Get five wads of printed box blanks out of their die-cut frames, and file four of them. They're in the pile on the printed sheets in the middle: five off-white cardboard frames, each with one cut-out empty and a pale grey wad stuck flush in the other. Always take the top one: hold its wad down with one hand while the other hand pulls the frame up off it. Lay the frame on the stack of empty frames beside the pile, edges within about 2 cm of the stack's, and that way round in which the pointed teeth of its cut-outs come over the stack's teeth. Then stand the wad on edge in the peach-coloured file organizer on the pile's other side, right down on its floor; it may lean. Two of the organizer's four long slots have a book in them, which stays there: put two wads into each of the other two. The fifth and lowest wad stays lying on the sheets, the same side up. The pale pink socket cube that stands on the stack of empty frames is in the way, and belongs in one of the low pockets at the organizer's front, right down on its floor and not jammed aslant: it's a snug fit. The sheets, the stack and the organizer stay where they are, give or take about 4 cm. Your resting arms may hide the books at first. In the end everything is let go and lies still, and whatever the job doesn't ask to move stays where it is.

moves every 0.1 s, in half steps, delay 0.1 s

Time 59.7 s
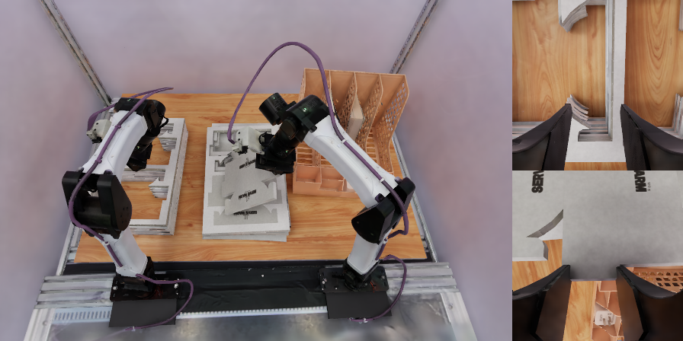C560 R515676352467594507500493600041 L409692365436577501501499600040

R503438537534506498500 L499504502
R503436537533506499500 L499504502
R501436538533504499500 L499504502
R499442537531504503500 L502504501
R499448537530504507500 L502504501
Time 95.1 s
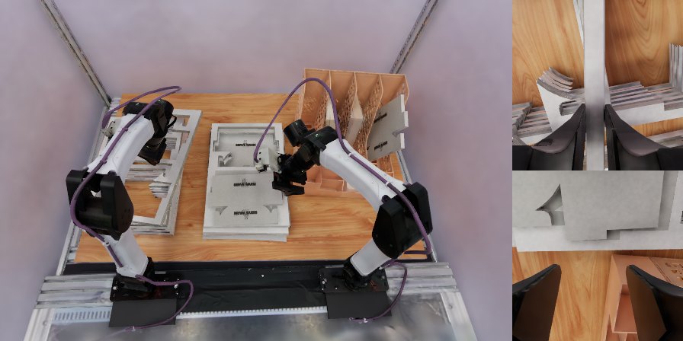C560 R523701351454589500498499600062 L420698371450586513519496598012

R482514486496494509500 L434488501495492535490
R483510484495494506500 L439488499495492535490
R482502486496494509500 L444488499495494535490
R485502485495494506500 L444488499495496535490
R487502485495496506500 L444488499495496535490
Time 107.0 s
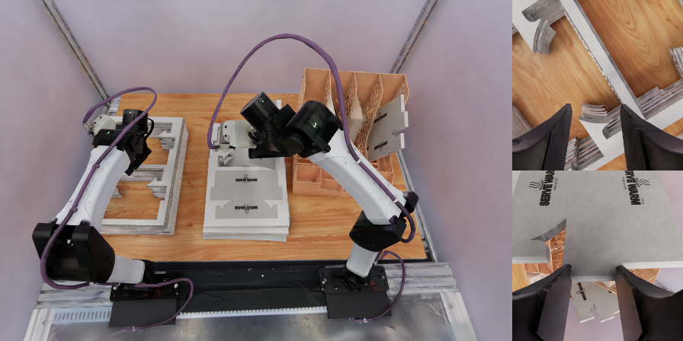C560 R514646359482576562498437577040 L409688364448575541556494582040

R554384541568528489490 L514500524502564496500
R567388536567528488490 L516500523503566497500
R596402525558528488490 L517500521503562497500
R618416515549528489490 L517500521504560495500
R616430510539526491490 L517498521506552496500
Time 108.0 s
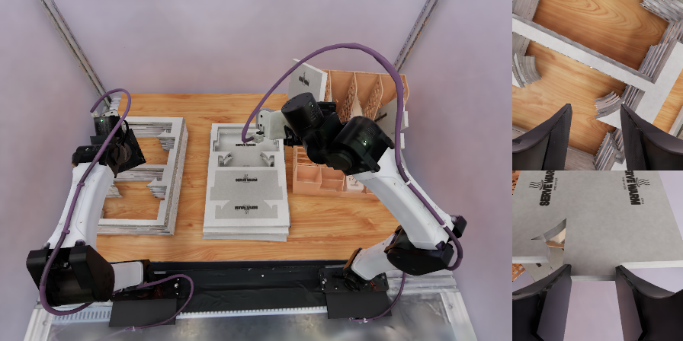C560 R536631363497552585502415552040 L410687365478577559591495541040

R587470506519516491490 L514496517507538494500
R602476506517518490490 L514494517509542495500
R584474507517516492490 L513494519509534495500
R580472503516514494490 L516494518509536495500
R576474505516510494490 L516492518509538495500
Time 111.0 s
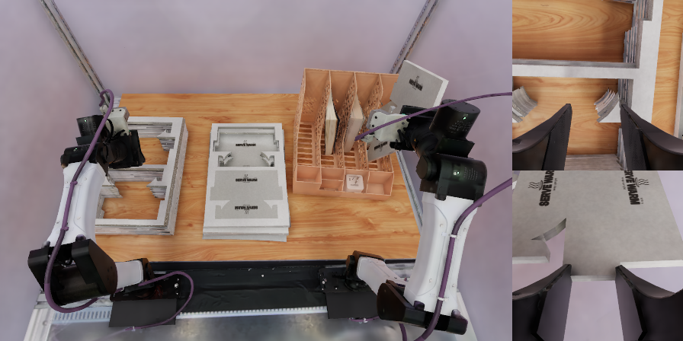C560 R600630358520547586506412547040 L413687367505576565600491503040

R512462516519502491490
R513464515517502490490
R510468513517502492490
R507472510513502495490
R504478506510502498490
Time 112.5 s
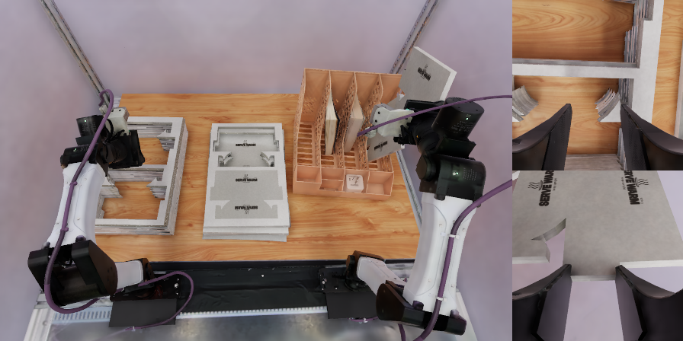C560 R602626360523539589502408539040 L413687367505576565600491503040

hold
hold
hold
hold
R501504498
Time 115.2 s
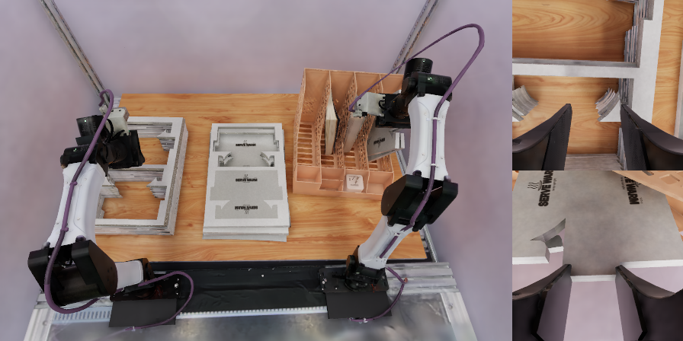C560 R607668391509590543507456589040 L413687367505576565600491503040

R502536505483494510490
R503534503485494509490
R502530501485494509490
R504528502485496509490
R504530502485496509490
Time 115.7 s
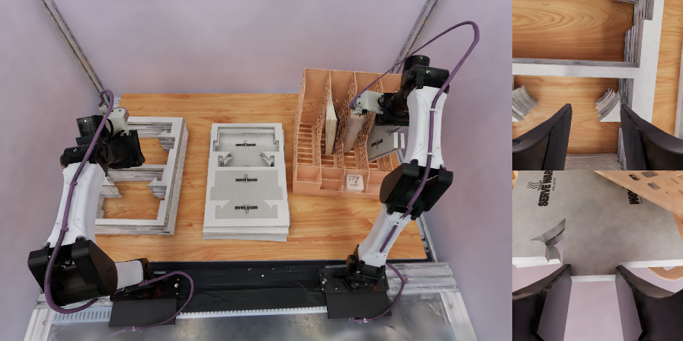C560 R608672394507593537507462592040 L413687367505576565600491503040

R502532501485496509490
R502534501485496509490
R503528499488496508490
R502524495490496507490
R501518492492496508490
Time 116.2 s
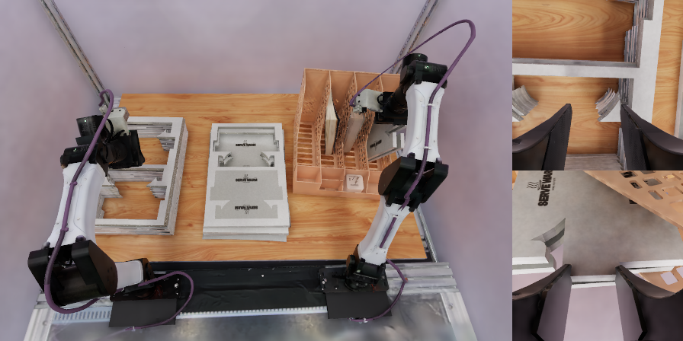C560 R608675396505594533507467594040 L413687367505576565600491503040

R500514489493496506490
R500514489493496506490
R499514488493496506490
R499514488493498506490
R497512488493498506490
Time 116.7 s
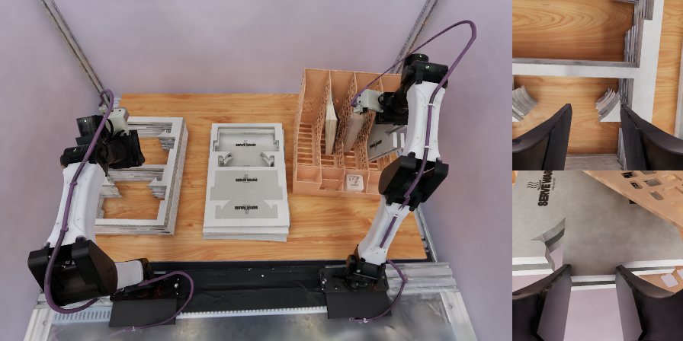C560 R609676397504594533507467594040 L413687367505576565600491503040

R496512489494498504490
R494512489492500503490
R494512489492500503490
R494510489492500503490
R494510489495500502490
R494508489495500502490
R494508489495500502490
R494508489495500502490
R496508489495500502490
R496508489
R496506489
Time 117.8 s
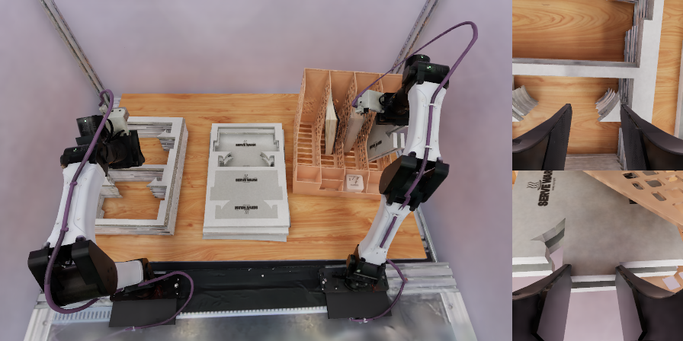C560 R609676397502595532506468594040 L413687367505576565600491503040

R496506489
R496506489
R498506490
R497504492
R499504493
R498504495
R499504493
R498504495
R498504495
R498502495
R498504495
R498502495
R498502495
R498502495
R498502495497500501528
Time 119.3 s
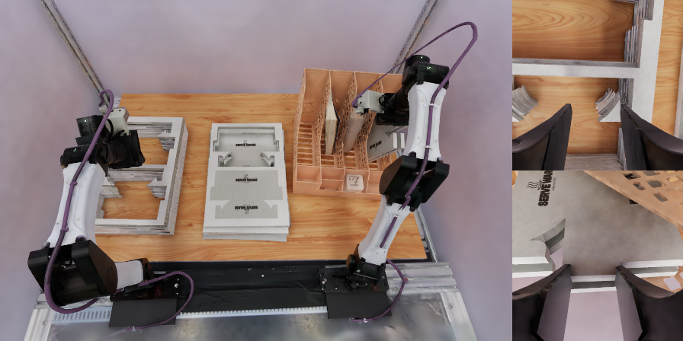C560 R609676397502595532506468594040 L413687367505576565600491503040

R498502495497500501528
R500502496497500501524
R506496511
R506494516506502496500
R506494516506500496500
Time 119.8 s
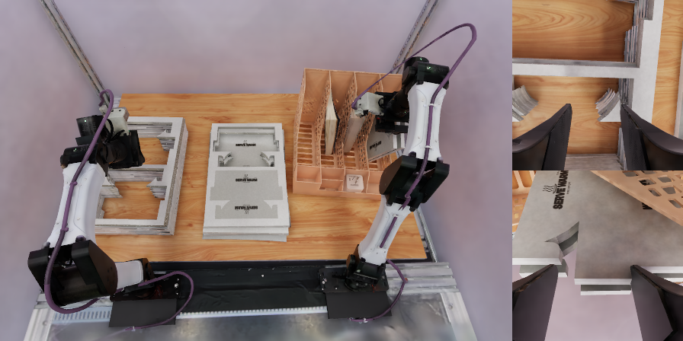C560 R608677394500596528506472596067 L413687367505576565600491503040

R506494516506502496500
R508468501521502496500 L519502502500510500500
R506442485534502493500 L538506504500522500500
R503436479536502494500 L542506503500524500500
R488414462542504495500 L555508505500532500508
R481404459548506495500 L566510505500538500508
R483428469538506497500 L557512504500534500506
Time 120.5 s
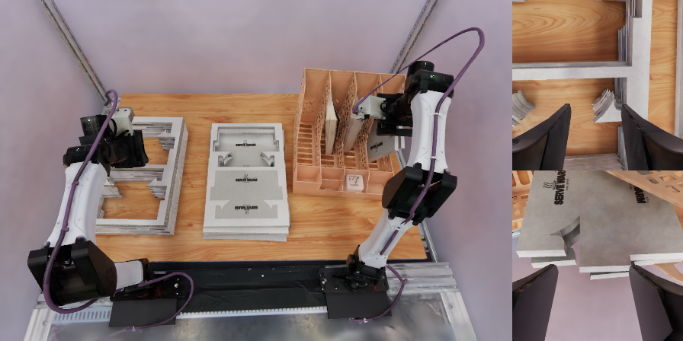C560 R607673389502593538506462592067 L416687367509575565600492495044

R462442483530510500500 L557514504498534499505
R441458500523514503500 L554516502498532499505
R423484501515516506500 L556518503497532501500
R416488493510522507500 L560516503498534499505
R423478486511528505500 L560516503498536499505
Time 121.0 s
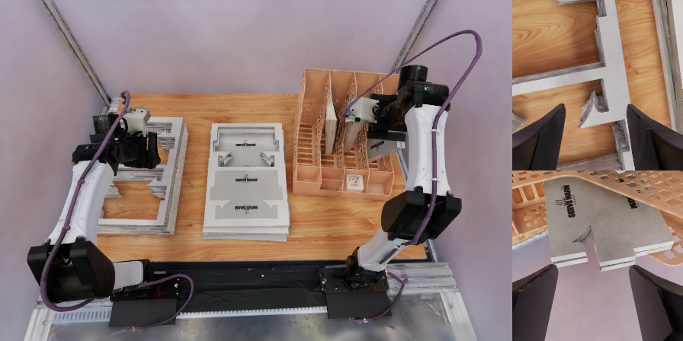C560 R596667384501589546511454588067 L424687368518575563598494479052

R427470483514532504500 L560516503498536499500
R424474479511532505500 L562514503498536499505
R425478477508534506500 L562512503498536499500
R426482474508534508500 L561510505500536500500
R428480475508534508500 L560510503501536498505
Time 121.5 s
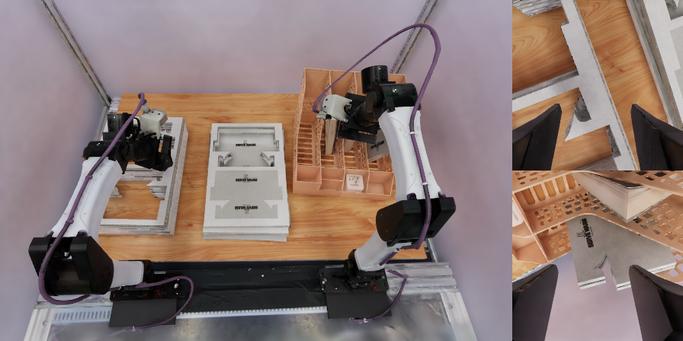C560 R577667381502589546522455587067 L433689368528576558593495463059

R426478478508534506500 L561510501498536499500
R425476482510534507500 L563510502499536497500
R422480487509536509500 L565508502499538497500
R423490490507538510500 L564512498498538499500
R429492492505538509500 L563512497498536499500
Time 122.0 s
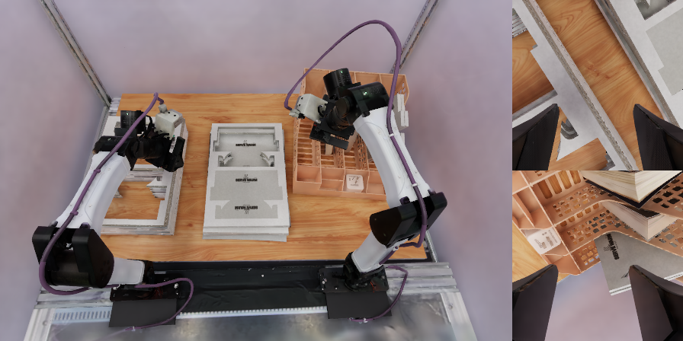C560 R559666376502589545534457584067 L442690370537576553585496447063

R431502493507540510500 L565512496498538499508
R431510493506544511500 L568514495496540498508
R447510496507540510500 L560514494496536498506
R446520502507544514492 L562514493496538498505
R445528506508548517492 L566514490496540498505
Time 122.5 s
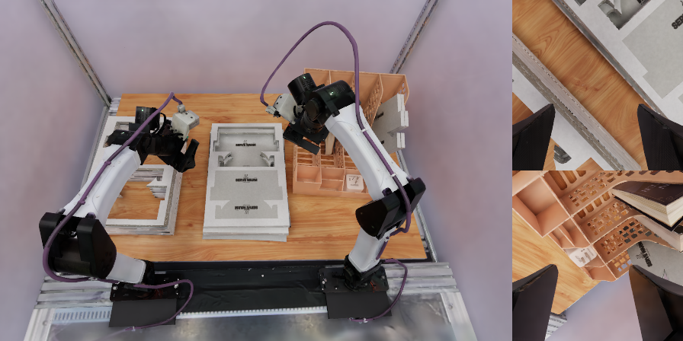C560 R545670373504591541549462578067 L450691371545576547575497433071

R455522508510542513493 L559512491496536498500
R446530513509544515494 L566514490495538498505
R442536518510546517494 L568516489494540499500
R453526521512540516500 L558516487495534498500
R455528528513542519500 L563518486495538498505
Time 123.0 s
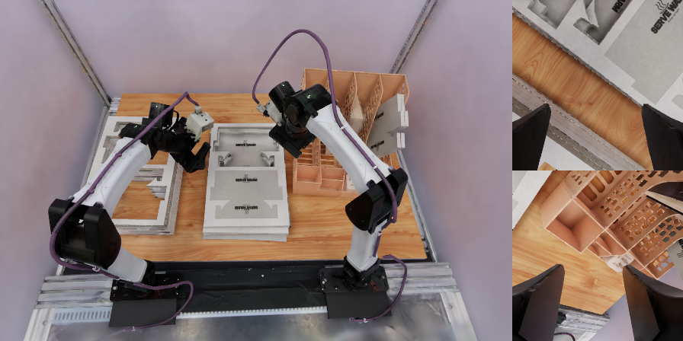C560 R535679371507593535570470565055 L460692372552577538560499420079

R458534531513546521500 L565520483494540499505
R459546539509552524500 L576522486494546499500
R459558543505554524500 L585526485494550499500
R464562545504554526500 L582530482494552499500
R470560548503554528500 L579530480495550498500
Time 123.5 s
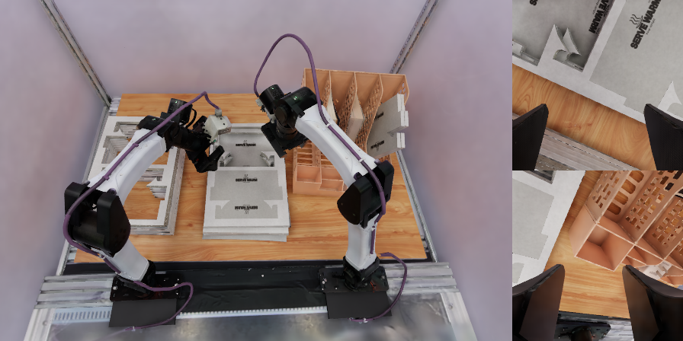C560 R528685374506594535585477547055 L469694373557577528544500410083

R478552549506554527500 L574530481495548498500
R485546548506550525500 L569528478495544498500
R485540544505542522500 L560526478493540497500
R488528532506530516500 L544520476493530497500
R488522532505524513500 L537518475493526497500
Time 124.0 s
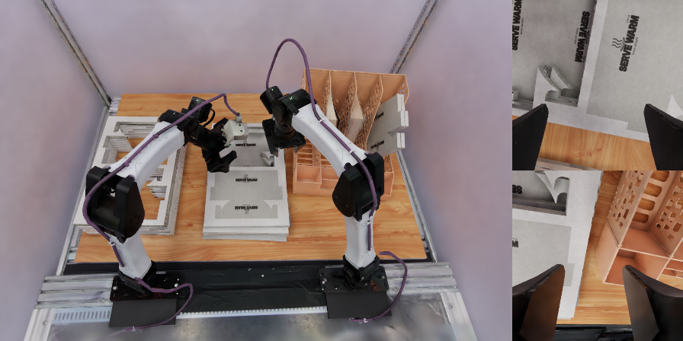C560 R525696379503595531598490520055 L481698374561578514520502402083

R491520529506520511500 L534516473493522497500
R494522528505520509500 L537516475491522496500
R496522529505520509500 L539518476490522498500
R497522527505520509500 L537520475490522498500
R497522527505518509500 L536520474490522498500
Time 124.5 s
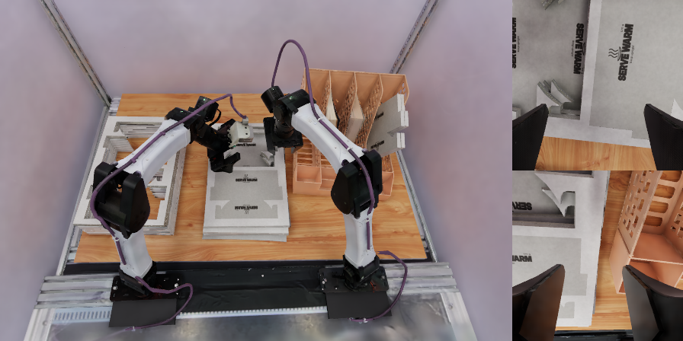C560 R523698382501595531599496509055 L485699374562578509511503401083

R498520525506516507500 L532518473488520497500
R498516523505512504500 L526514472488516497500
R498512519505510502500 L521514472488512497500
R499510517505506502500 L517512471488510497500
R501506518506506501500 L517512472489510495500
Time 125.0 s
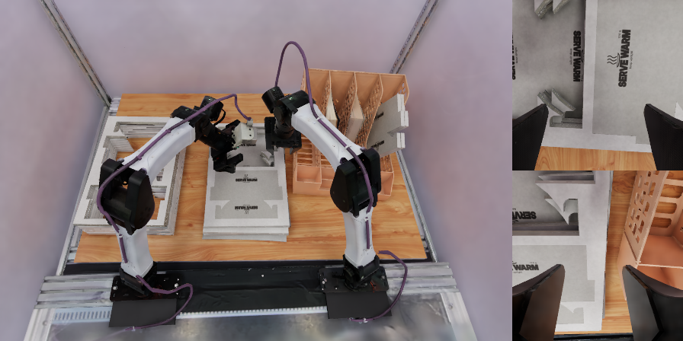C560 R523701383500595530600499503055 L487700374561579506506503400083

R501504518506504501500 L517512472489510495500
R503504517506504501500 L517512472489510495500
R504504515506504501500 L515512476490508498500
R504504511 L511512481492506499500
R504502506 L503508488
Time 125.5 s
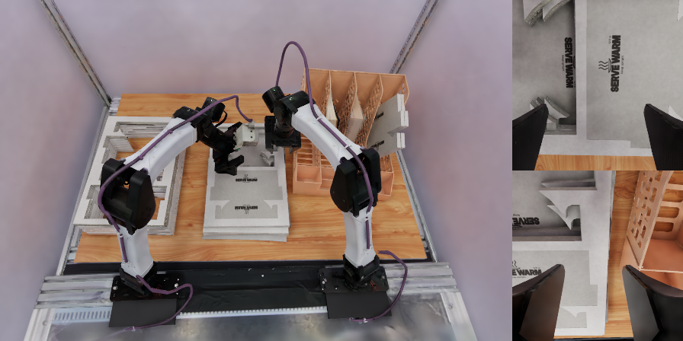C560 R522702384499595531600500502055 L489701371563578501503500400083

R502496505 L500504496
R503496503
R504496500
R503496499 L496502500
L496502500
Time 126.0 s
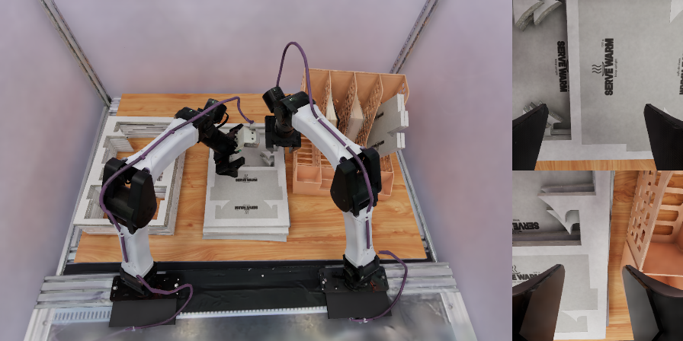C560 R523702385500595532600500501055 L490701370563577499501498400083

L496502500
hold
hold
hold
hold
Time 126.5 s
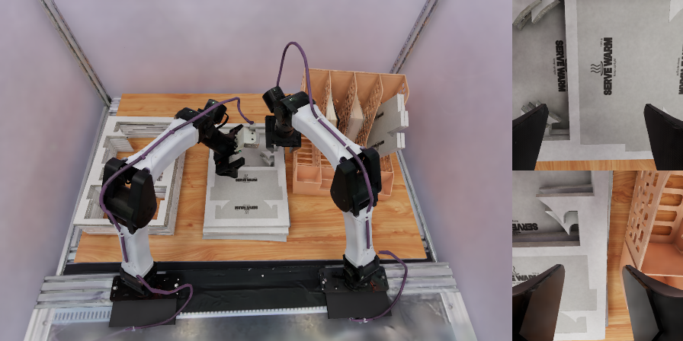C560 R523702385500595533600499501055 L489702370563577499501498400083

L499496502
L501496503
R501528498 L499526502
R499554497 L498554504
R498568499 L498568504
R495558506 L503562512
R489540519510500507500 L509550519508498497500
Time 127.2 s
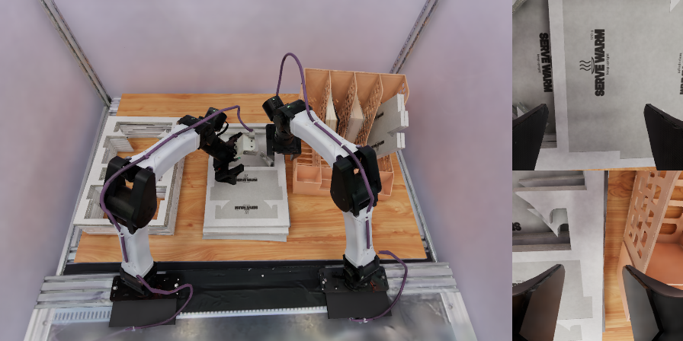C560 R524711383503596528600497501055 L488709367562578496501494400083

R489534519510500507500 L508546521508498497500
R488518517508500506500 L507536518505498498500
R489516515508498506500 L505532518
R490516513507498503500 L504528515
R494520508 L503528512
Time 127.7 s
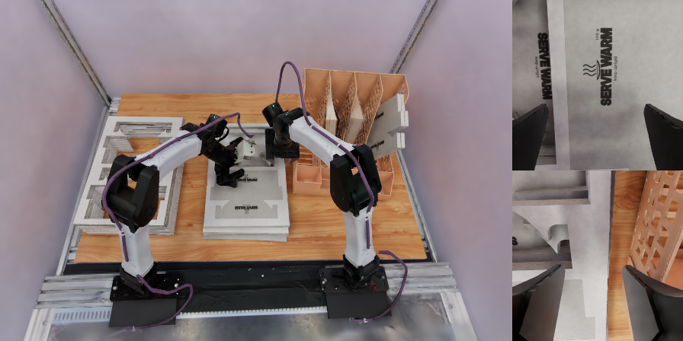C560 R524717384501595531600498501055 L489716369563578498501497400083

R494516508 L502528510
R496516509 L502528510
R497518507 L500528509
R498520505 L500530509
R498518505 L500524509
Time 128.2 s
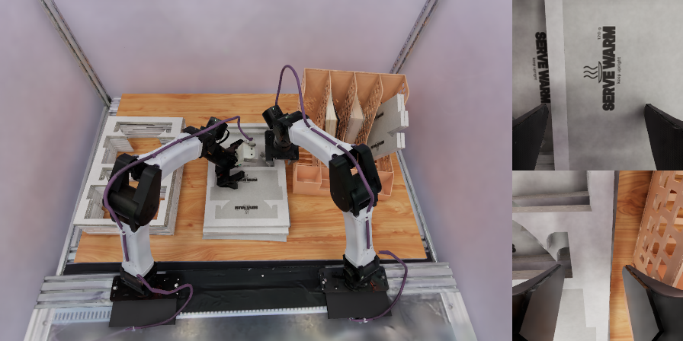C560 R524720384501595532600499501055 L489719369563578499501497400083

R498512505 L500520509
R497508507 L500518509
R498508505 L500518509
R498508504 L500518509
R498508504 L500516509
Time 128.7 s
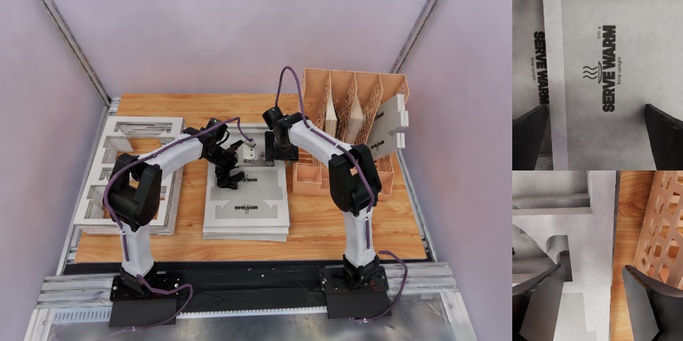C560 R523721385501595532600499501055 L489720369563578499501498400083

R498508504 L500516509
R499508502 L500514509
R500506500 L500514509
R501506498 L500512509
R501508498 L500512509
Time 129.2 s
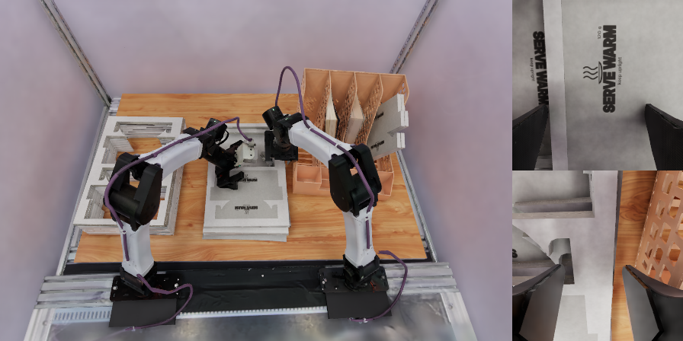C560 R523721385500594533600500501055 L489720369564577498501496400083

R501506498 L500512509
R501504498 L500512509
L500510509
L500512509
L500512509
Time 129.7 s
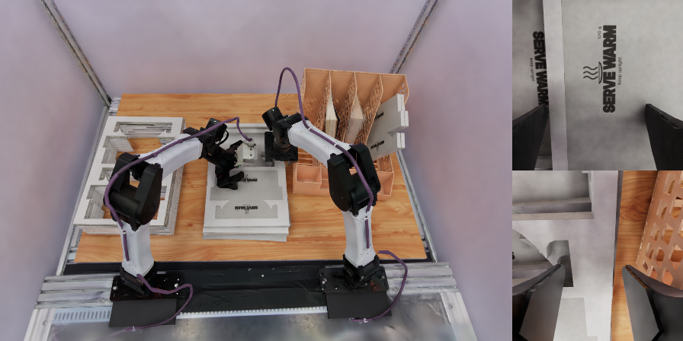C560 R523722385501595533600499501055 L489720369564577498501496400083

L500510509
L500510509
L500512509
R501498498499500502460 L499514508
R500498500499500502460 L499516508
R500498500499500502460 L499516508
R496498498499502502467 L499516508
R496498498499500502467 L499516508
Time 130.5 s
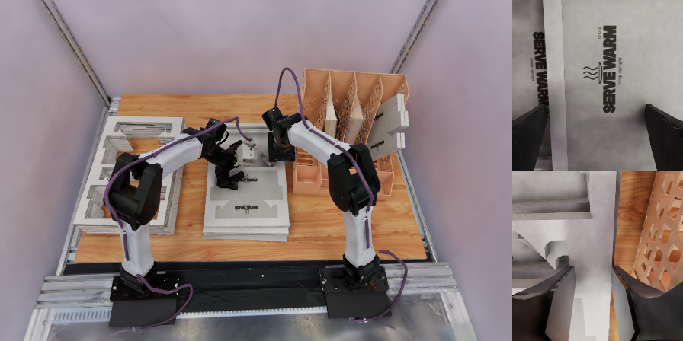C560 R524722385501594533600498501034 L489720369564577498501496400083

R496498498499500502467 L499516508
R498494499 L497516507
R498488499 L499516508
R496484498 L499516508
R496478498 L499516508
R496472498 L497516507
R498464499497502503490 L499516508
R497458503 L499516508
R495450502495500502490 L499506508505500504500
R493444501494500504490 L500498509505500504500
R493446501 L500498509505500504500
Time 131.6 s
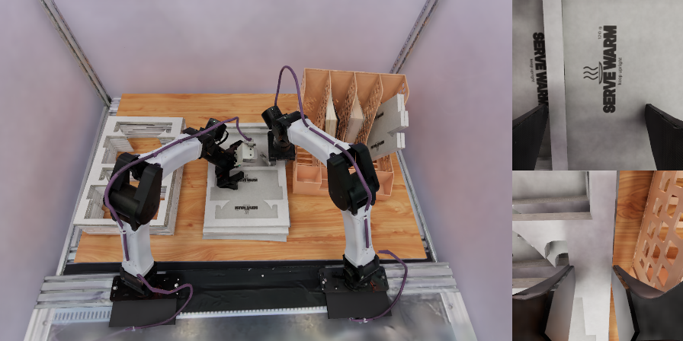C560 R524721385502595531600497501034 L489720369565576498501496400083

R494456499 L499498508505498504500
R494466499 L498498510504498506500
R492470503501500507490 L498498510504498506500
R491470505503500508490 L498498510504498506500
R490470507503500508490 L498498510504498506500
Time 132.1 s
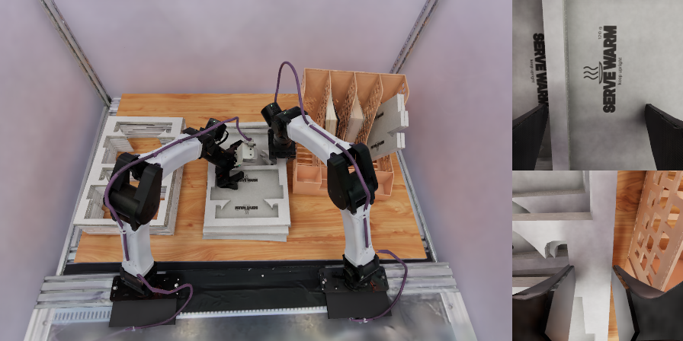C560 R524718384504596528600496501034 L489720369565576498501496400083

R489472506503500508490 L496498509504498506500
R489476504503500508490 L495498511505498504500
R492484503502500505490 L496498509505498504500
R494488504 L496498509505498504500
R495488506 L497498507
